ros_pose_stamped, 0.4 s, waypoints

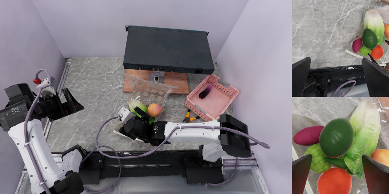R 172 41 117, 66 44 -61, 73 -59 35, 87. L 175 304 260, 64 -27 -72, 11 -90 43, 88. Camera -122 9 855, 52 -3 -86, -2 -100 2
right_pose: {position: {x: 0.1721, y: 0.0412, z: 0.1166}, orientation: {x: -0.777, y: -0.450, z: -0.440, w: 0.031}}
right_gripper: {position: 0.0870}
left_pose: {position: {x: 0.1749, y: 0.3042, z: 0.2599}, orientation: {x: 0.919, y: 0.125, z: 0.322, w: 0.190}}
left_gripper: {position: 0.0876}

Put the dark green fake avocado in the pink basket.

right_pose: {position: {x: 0.2147, y: 0.0657, z: 0.0678}, orientation: {x: -0.777, y: -0.421, z: -0.468, w: -0.022}}
right_gripper: {position: 0.0881}
left_pose: {position: {x: 0.1751, y: 0.3043, z: 0.2601}, orientation: {x: 0.919, y: 0.125, z: 0.322, w: 0.190}}
left_gripper: {position: 0.0882}
